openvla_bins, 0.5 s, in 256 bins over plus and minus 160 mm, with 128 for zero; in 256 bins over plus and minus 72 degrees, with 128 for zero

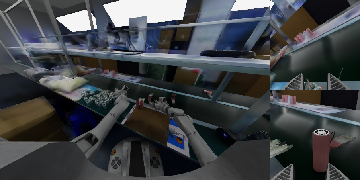R 191 131 855, -37 -15 92, 92 -19 34, 51. L -188 -2 845, -32 -26 91, 74 52 41, 37. Base. Camera 584, 1 -87 -50

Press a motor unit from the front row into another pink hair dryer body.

91 159 66 126 108 116 111 104 157 127 141 124 78 80 128 128 128
